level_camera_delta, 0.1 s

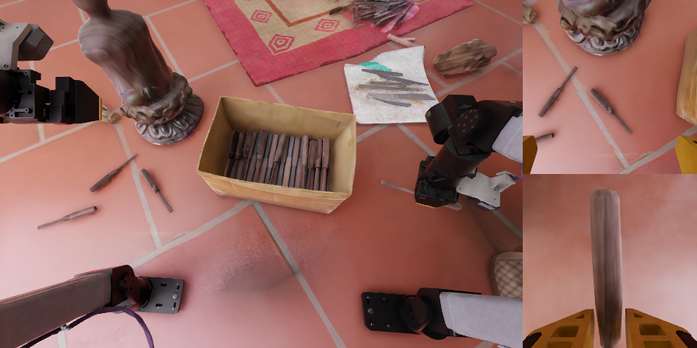R 362 481 167, 24 97 -10, -43 2 -90, 16. L -330 258 242, 4 89 45, 100 -2 -4, 93. Camera 559, -4 90 43, 100 4 0

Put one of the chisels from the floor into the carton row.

R484438495496471498485 L500500500
